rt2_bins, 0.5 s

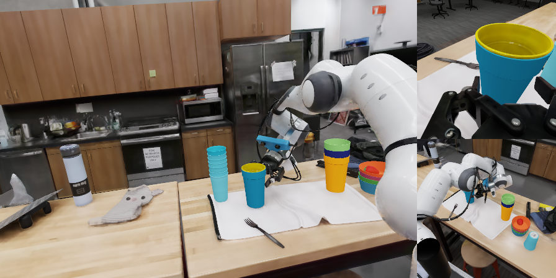R 564 79 85, -46 81 -36, 86 51 4, 88. Camera -207 435 494, 94 -23 -25, -27 -96 -10

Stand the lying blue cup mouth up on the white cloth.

0 141 105 167 128 128 128 0
